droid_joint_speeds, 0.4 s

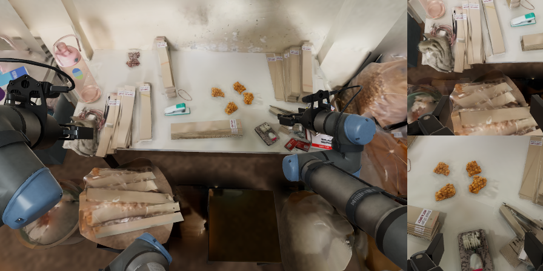R joints -80 -102 -125 3 102 -6, 615 -275 196, 65 32 -69, 38 -92 -7, 87. L joints -45 -53 -111 -84 71 41, 371 371 431, 48 2 -88, 0 -100 -3, 88. Camera 74 39 958, 49 1 -87, 3 -100 1

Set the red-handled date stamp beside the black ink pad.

[-0.07, -0.49, -0.14, 0.79, 0.22, -0.22, 0.00, 0.00, 0.00, 0.00, 0.00, 0.00, 0.00, 0.00]
